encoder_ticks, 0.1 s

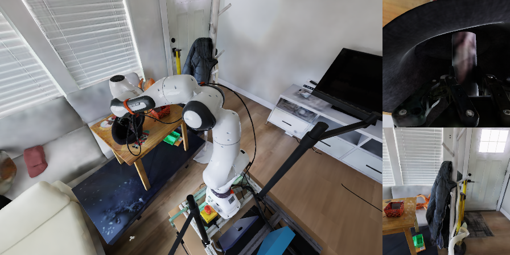R joints 0 15 26 -102 -7 126 -2, 609 275 645, 15 11 -98, -52 85 1, 34. Camera -175 331 1330, 55 -39 -73, -58 -81 0
2050,2213,2344,887,1970,3476,2025,34

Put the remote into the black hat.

2052,2213,2340,846,1956,3532,2053,0
